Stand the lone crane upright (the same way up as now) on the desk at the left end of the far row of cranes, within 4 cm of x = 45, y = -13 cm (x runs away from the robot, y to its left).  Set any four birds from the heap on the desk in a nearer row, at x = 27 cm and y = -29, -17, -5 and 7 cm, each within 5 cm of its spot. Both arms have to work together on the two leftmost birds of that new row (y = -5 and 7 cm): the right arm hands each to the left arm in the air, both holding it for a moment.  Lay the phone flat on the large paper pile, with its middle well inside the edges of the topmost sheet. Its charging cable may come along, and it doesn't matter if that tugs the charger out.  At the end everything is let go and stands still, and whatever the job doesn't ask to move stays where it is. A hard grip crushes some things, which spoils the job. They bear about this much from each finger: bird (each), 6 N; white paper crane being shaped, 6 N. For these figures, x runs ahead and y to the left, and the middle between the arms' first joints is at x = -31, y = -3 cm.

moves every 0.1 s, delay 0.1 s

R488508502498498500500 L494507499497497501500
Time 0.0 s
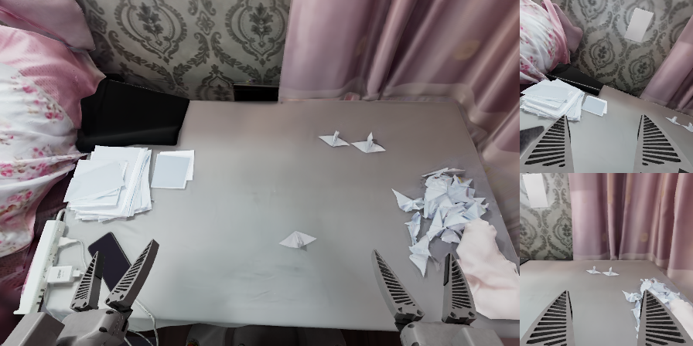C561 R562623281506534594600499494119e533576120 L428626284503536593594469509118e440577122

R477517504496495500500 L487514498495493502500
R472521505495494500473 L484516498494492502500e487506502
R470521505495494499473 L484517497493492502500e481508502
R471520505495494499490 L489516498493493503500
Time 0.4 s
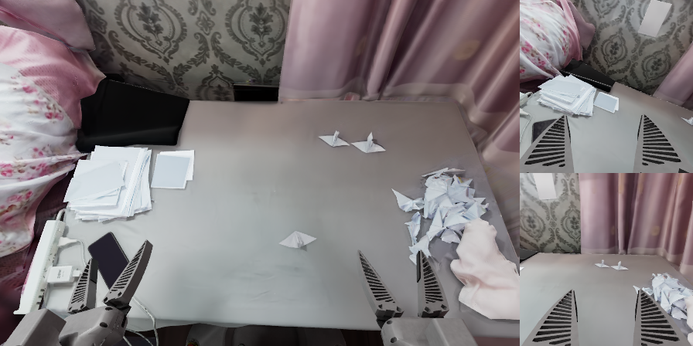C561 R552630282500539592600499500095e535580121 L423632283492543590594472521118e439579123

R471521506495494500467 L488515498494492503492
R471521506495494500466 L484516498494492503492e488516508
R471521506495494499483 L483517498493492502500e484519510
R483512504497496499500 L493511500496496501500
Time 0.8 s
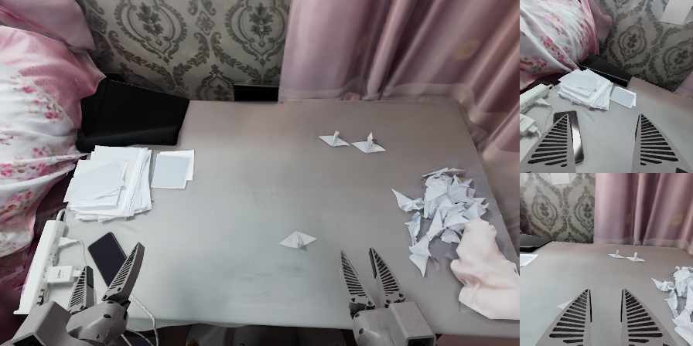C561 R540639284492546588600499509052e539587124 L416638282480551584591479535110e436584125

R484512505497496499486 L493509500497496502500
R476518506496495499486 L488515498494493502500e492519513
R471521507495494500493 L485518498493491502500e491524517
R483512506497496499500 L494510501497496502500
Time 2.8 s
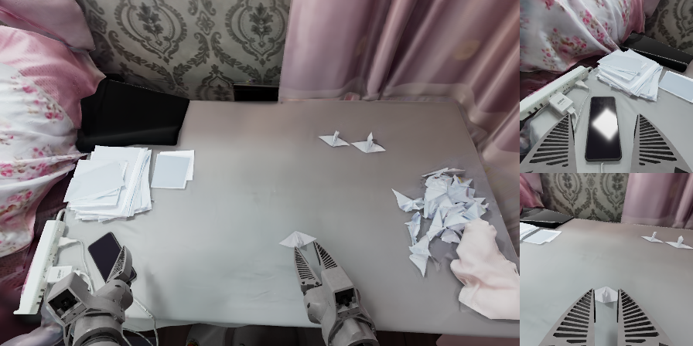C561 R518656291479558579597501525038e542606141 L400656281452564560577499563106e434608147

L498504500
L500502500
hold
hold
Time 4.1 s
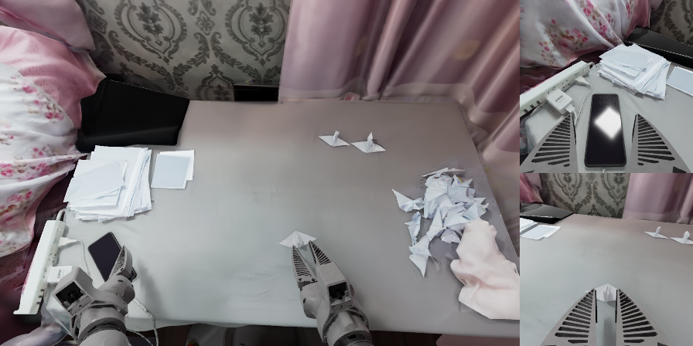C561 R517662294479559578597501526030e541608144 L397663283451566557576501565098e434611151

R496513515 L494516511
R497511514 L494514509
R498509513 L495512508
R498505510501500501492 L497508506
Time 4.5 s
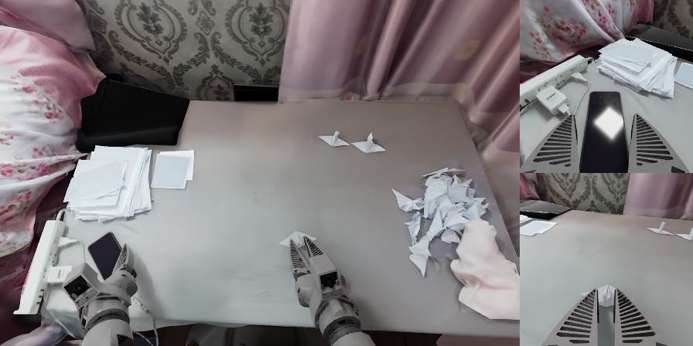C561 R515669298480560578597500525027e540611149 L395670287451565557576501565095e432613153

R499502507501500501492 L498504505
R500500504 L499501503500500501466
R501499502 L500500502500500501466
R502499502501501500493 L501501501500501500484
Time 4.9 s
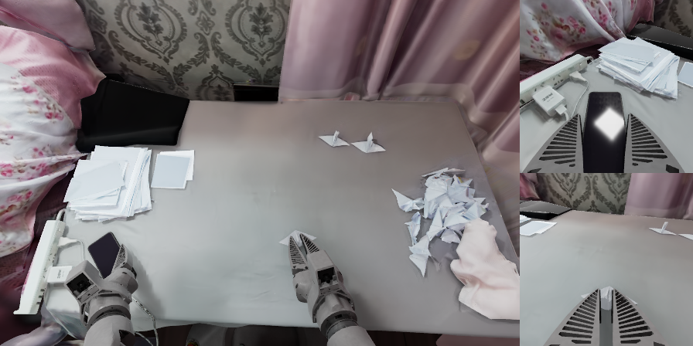C561 R515670300479559578597501526019e540612151 L394671288450565557576501565069e432613154

R502499502501501500493 L502500501500501500493
L502499501500501500493
L501499500500500500493
R501496500 L501496500
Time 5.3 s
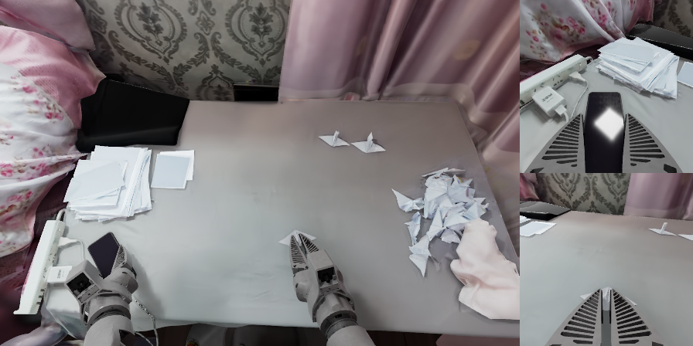C561 R515670301479559578597500525013e540612151 L394671288450565557576501565069e432613155

R500492500 L501492500
R500483499 L502482501
R500477498 L501474502
R500478500 L500476502
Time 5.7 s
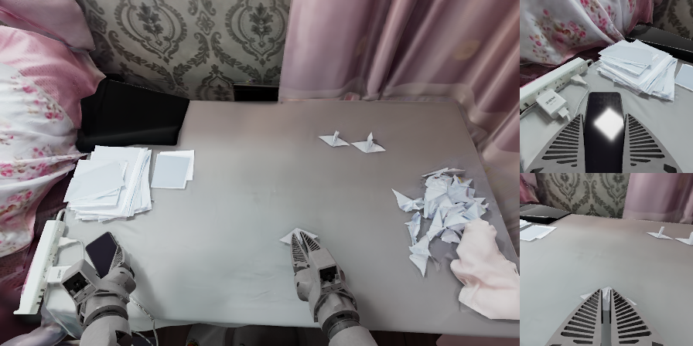C561 R515665301480558579597501525013e540612151 L394667288450565557576501565069e433614155

R499482501 L499481502
R498490500 L500489501
R498497500 L500495501
L500498501
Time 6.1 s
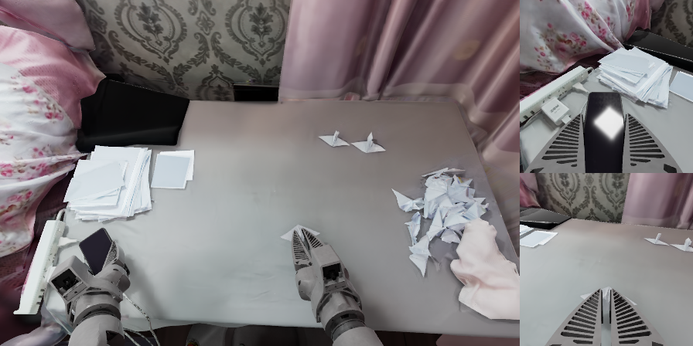C561 R515659301480558579597500524013e539613151 L394661288450565557576501565069e434614156

hold
hold
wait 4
R501497514500499500500 L495495513500502500490
R501495529 L489490526500503500490
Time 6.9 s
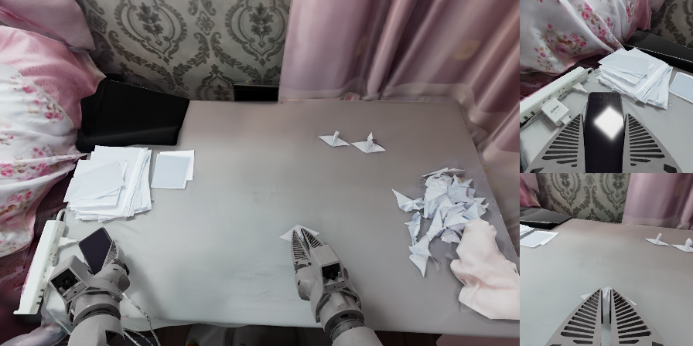C561 R515659301479558578597501525013e539614153 L394661289450565557576501565069e433615158

R504493539500499500500 L488488535501504500490
R503493540500498501500 L489489538501505500490
R503492540 L488490537501504500490
R502494526501499500500 L493493524
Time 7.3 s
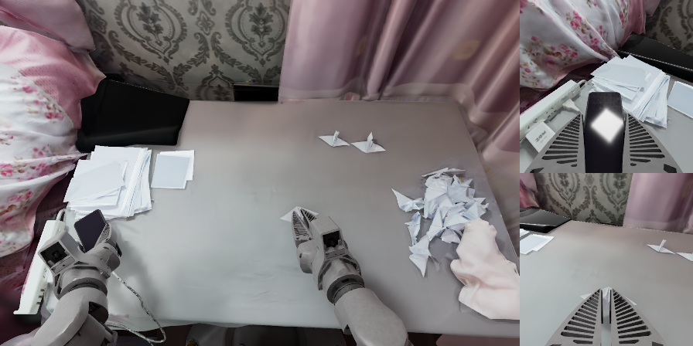C561 R516658315477559577596501528013e540620168 L389657301453565560579501561069e431620170

R502495526 L494495525500503500490
R502498532501498500500 L490496530500504500490
R503497538 L487493536501504500490
R503496526 L492495524
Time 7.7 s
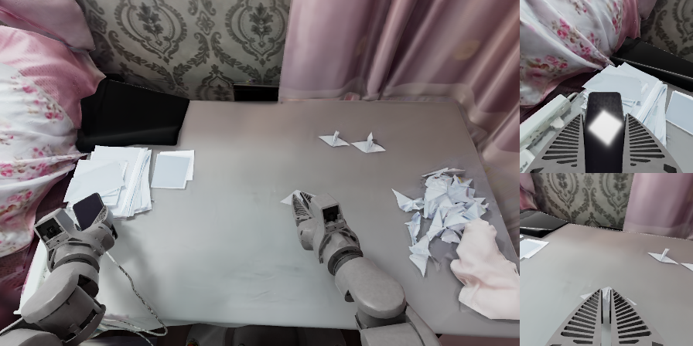C561 R516658328475559577595501530013e541623183 L384655313456565562582501557069e427623183

R502496527501499500500 L492496525500503500490
R502499533 L489499531500504500490
R504497539500499500500 L486498536500504500490
R502496526 L491498523
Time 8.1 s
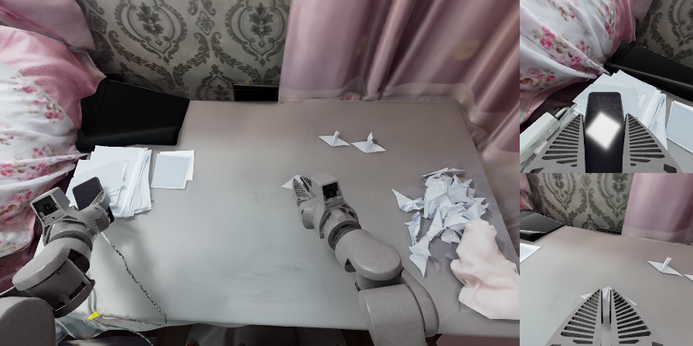C561 R517658340474559576595500532013e542624195 L381654324459565564584501554069e421623193

R503497526501499501500 L491501522500503500490
R503501533500498501500 L489507528500504500490e473493515
R504498540 L485507532501503501490e468490517
R503495528 L488503521
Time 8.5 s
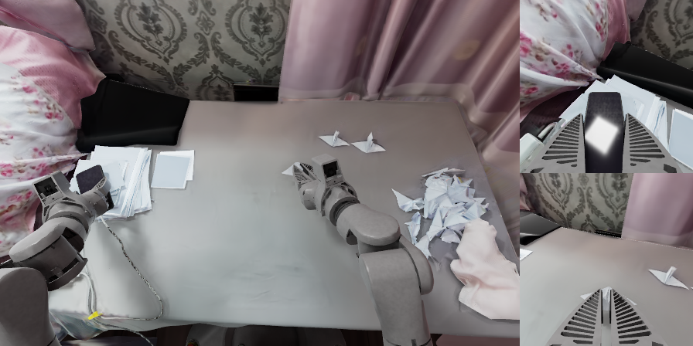C561 R518659351472560575594501534013e543623206 L377657335462565566587500550069e414621200

R502497527502499500500 L491505514500501501490
R501501533501498501500 L494510515500502500490
R502501539501498501500 L492512516500502500490
R503497527 L493508510e484493502
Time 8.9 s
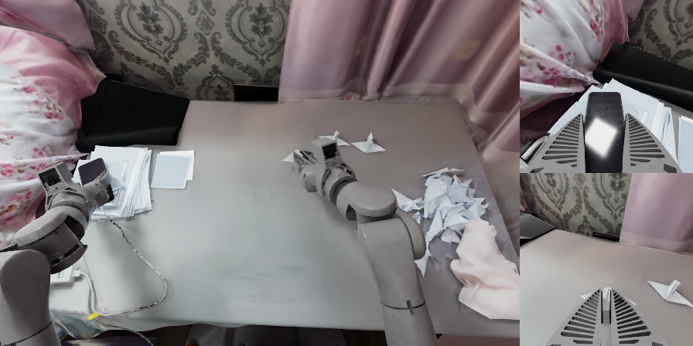C561 R518661362470560575593501536013e544621216 L375660340464566566588500548069e408619204

R503500526502499500500 L496504505e487495499
R501506530 L496503501
R501506530501498501500 L497504500
R498503524 L498504500
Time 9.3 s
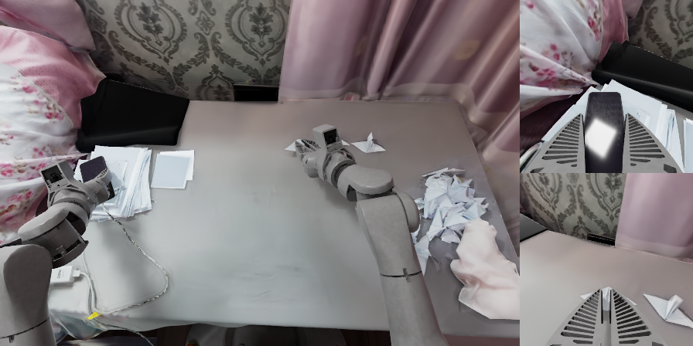C561 R520663371470559575593500537013e545618224 L374661342464565567588501548069e405618204

R500503519 L499503500
R498504514
R497504511 Le493497497
R497503510 Le492496497
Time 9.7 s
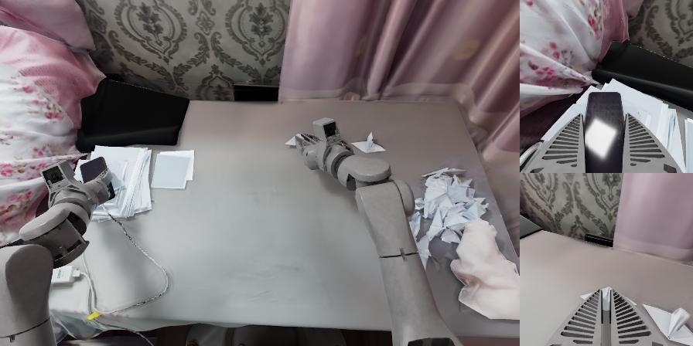C561 R521666378469559575593501538013e545615230 L375662342464565567588500548069e404618204

R497501508501499500500 L496501499
R498500507
R499500506
R499500504
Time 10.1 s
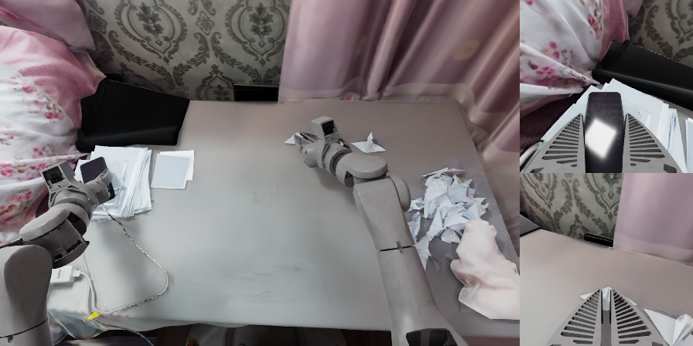C561 R521668380469559574592500539013e545614233 L374662342463565566588501548069e403617204

R498500503 L501500500500501500519
R498502503 L500500500500501500519
R498501503 L500500500500500500514
R498499502
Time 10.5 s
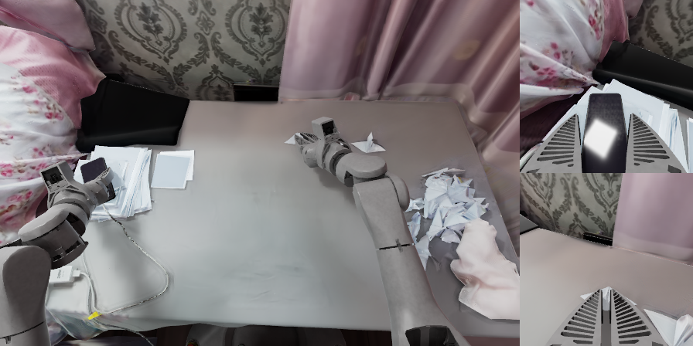C561 R521670381469559575592500539013e545613233 L374662342463565567588501547086e402617204

R498498502
R498498502500499501515 Le495498498
R498498501500499501515 Le494497498
R498498501501500501509 L497500499
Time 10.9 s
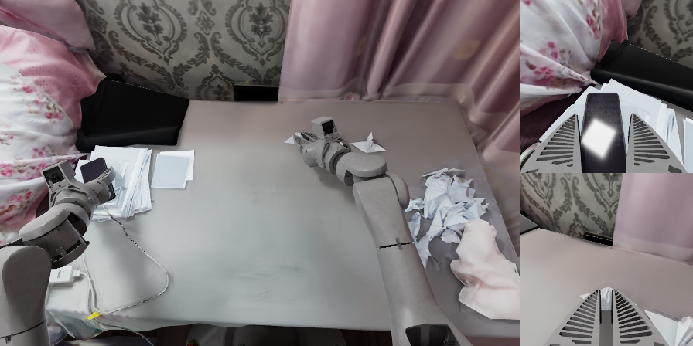C561 R521670381468559574592501539025e545613234 L374662342464565567588501547086e402616204

hold
hold
hold
hold
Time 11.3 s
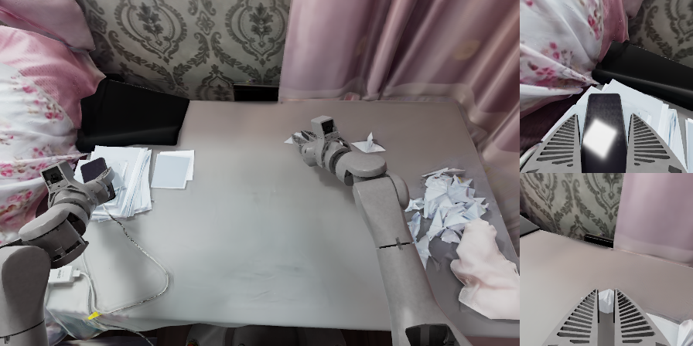C561 R520669382468558575592501539026e545613234 L374662342464565567588501547086e401616203

hold
hold
hold
R503494496 L502493497
R505487491 L504486493
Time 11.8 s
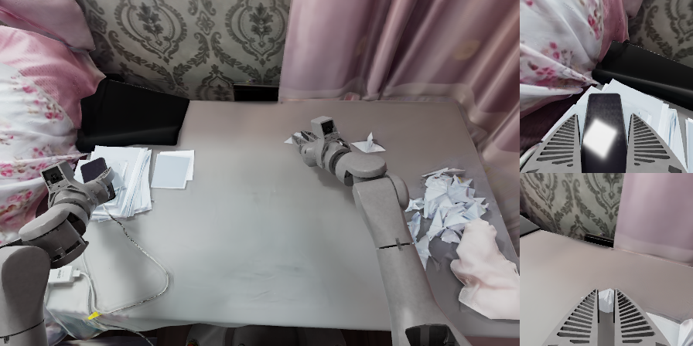C561 R520668381467558575592501539026e545613233 L374662342464565567588501547086e401616203

R511484483 L509481491501503500500
R514482476 L514479490501506501500
R519486472 L517484491501509503500
R522491470498501499500 L518488494501512504500
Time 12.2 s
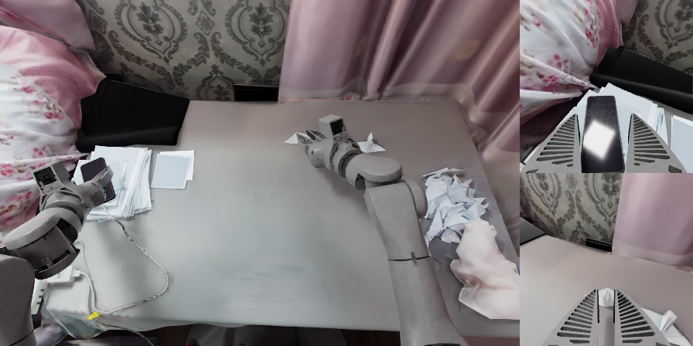C561 R524660375468557575592501539026e548616228 L378654339466564569590501543086e400616200

R521495472 L517492495501512503500
R521496472498501500500 L517494495501511503500
R523497470499502500500 L518494496501512504500e473480482
R523498468 L519493497501512504500e471477483
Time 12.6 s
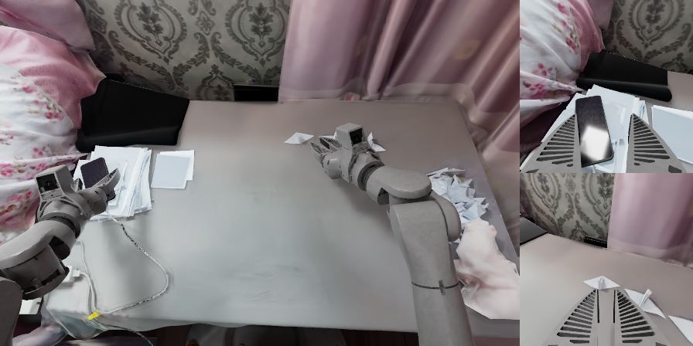C561 R534656363470558576593500537026e554620219 L387651337477561576597504525086e392611192

R513502478 L509495498501508503500
R515503479498502500500 L511496498501508503500
R520499474498503500500 L517496498502511503500
R523499470498503500500 L519495498502512504500
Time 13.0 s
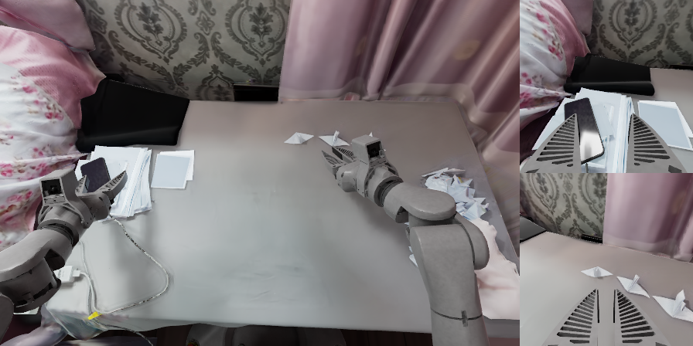C561 R540655355471558576594500535026e556622211 L392649336485559579599507514086e385605189

R513502480 L511497498501507503500
R513503479498501500505 L512497498501508503494
R520500474498502500505 L517495499501511504494
R524501469498503499500 L519495498502512504500
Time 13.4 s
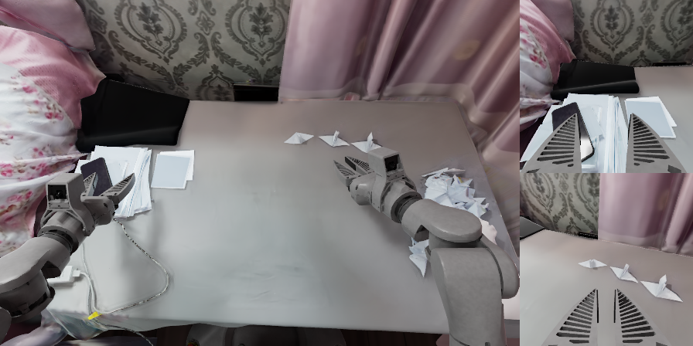C561 R548653345474559577595501531029e559623203 L399648335495557582599511499080e379599185

R513503479 L511496499501508503500
R512503479498502500500 L511498498501508503492
R520501474498504500500 L516495500502511503492
R523502469498504500500 L518495499502512504500
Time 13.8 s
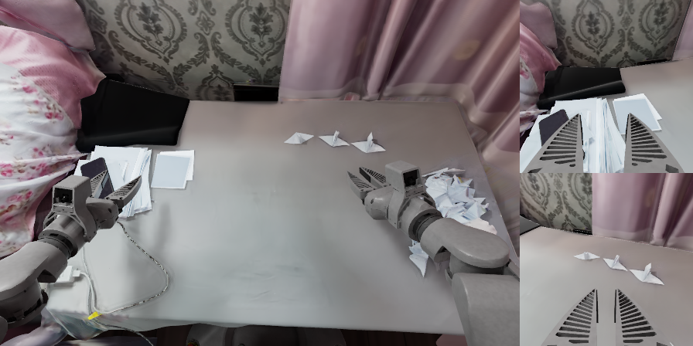C561 R554653338478560577596500528029e561623196 L405647334503555583598514487074e376594184

R512503479498502501500 L509497499501507503500
R512504479498502501500 L510498499501507503493
R519502475498504500500 L515497499502510503493
R522503470497505500500 L518497498502512504500
